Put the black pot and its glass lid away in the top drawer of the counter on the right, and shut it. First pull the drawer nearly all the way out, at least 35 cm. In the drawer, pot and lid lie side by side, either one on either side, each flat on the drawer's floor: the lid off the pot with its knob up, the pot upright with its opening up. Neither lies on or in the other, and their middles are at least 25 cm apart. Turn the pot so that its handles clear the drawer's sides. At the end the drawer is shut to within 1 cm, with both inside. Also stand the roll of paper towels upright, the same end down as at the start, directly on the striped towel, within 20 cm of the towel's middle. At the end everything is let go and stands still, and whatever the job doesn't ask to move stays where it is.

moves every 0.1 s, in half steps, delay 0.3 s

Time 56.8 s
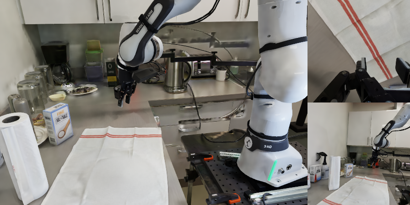C524 R457598464486599505451498413050e553471413

R385434393504476494500
R386438390506476493500
R392442384507476495500
R396444378507476495500
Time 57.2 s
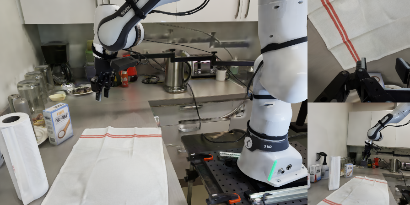C524 R438583446486599502461496408050e551471409

R405446369507474497500
R414448363508474499500
R426450358507474501500
R435450352507476501500
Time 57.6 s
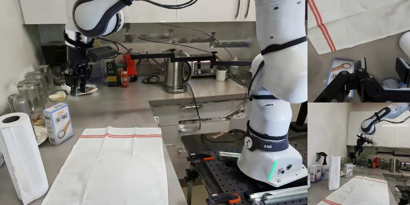C524 R423571425485599500473496404050e547473405

R433452357508476503500
R425452365510476502500
R398468427509482500500
R372484486509486500500
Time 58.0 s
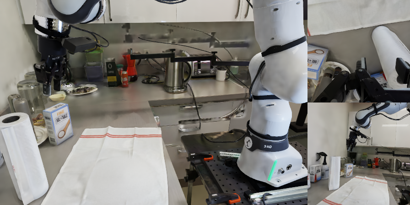C524 R414561404482598498484496401050e543475401

R391506521508492499500
R422522532507494497500
R454528525507494497500
R476522515507494497500
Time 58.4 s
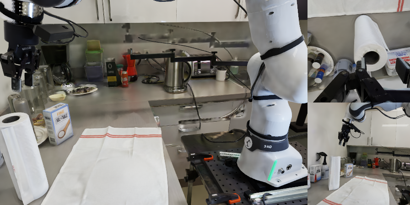C524 R402552390480598498493496400050e537479398

R487516510507494497500
R493514510507494497500
R494512507505494498500
R497512503
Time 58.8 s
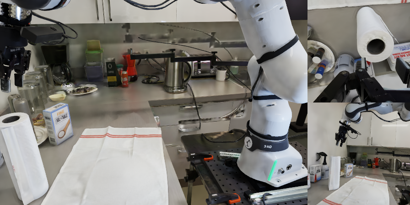C524 R395553392480598499493497400050e529485398

R498508501
R501504502
hold
hold
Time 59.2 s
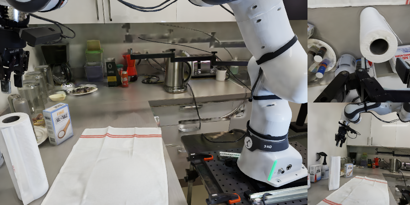C524 R394555393481598501495500400050e528487398

hold
hold
R504498498
R504498498
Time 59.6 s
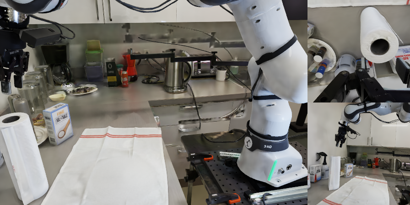C524 R394555394481598501495500400050e527487398

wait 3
R491536510
R480572520
R473600523501502502500
R467614523
R472606515
R479588507
R486572502
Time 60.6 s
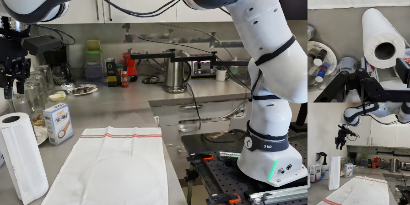C524 R393563396483599501495500400050e525489399

R489562500
R490558502
R490556502
R490542502
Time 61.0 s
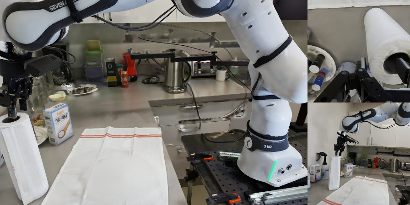C524 R391576397483599501494500400050e522494399

R491526504
R491514504
R491508504
R491508504
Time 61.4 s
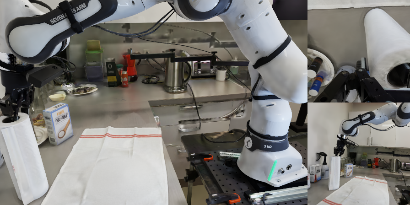C524 R391583397483599501494500400050e520495399

R493508503
R495508504
R497508503
R499504503
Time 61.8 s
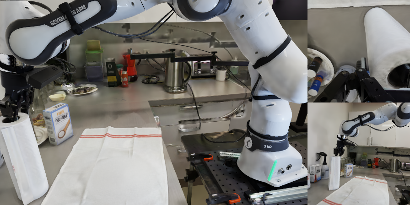C524 R390583397482598501494500400050e520495399

hold
hold
hold
hold
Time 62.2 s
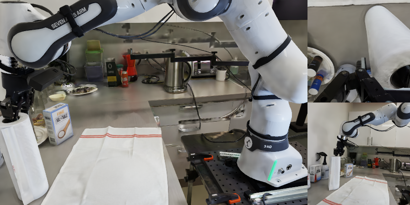C524 R390584397481598501494500400050e520495399

R499498498500500500460
R499498498500500500460
R499498498500500500460
R500498500500500500463
R502500499500500500470
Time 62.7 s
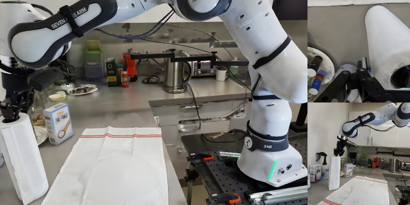C524 R390584397481598501494500400042e520495399

R502500499500500500471
R502500499500500500471
hold
hold
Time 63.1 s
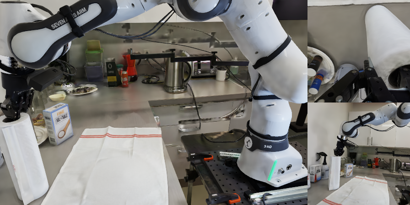C524 R390584397481598501495500400029e521495399

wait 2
R519470505
R537440510
R578434518500502500490
R614438526499504498490
R645456532499506498490
R664474535499508498490
R672484534498508501490
R674488533498508501490
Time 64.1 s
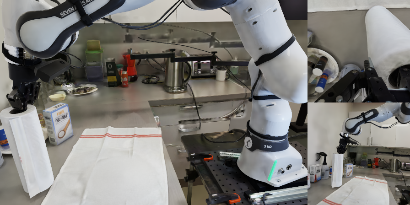C524 R397578400481598502493501400028e527487400

R659496528498508501490
R641504523498506501490
R605520515
R575532511
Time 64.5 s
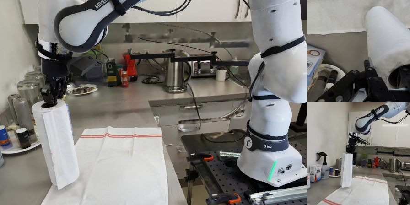C524 R418577406482598503490501401028e543475401

R542534506
R519530503
R503514501
R495500502
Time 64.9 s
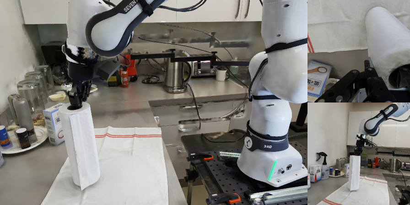C524 R434581408483598503488501401028e554469402

R495498502
R495498502
R495498502
R495498502
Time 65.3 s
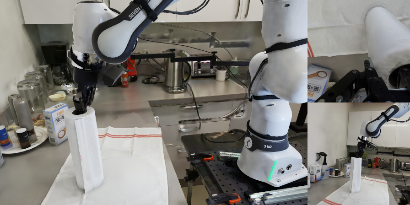C524 R436584409482598503488501401028e555469402

R495498502
R496498500
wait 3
R497498499498500501520
R499498498498500501520
